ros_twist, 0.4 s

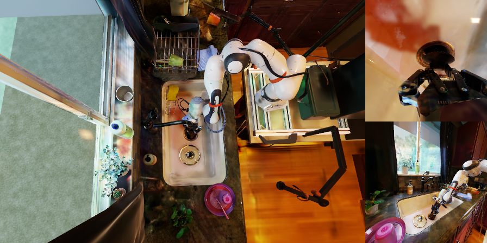R 504 219 -191, 6 47 -88, -98 21 4, 36. Camera 569 446 1233, 0 -22 -98, -100 0 0

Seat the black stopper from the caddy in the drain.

twist: {linear: {x: -0.001, y: 0.012, z: -0.037}, angular: {x: 0.06, y: -0.02, z: 0.00}}
gripper: {position: 0.000}
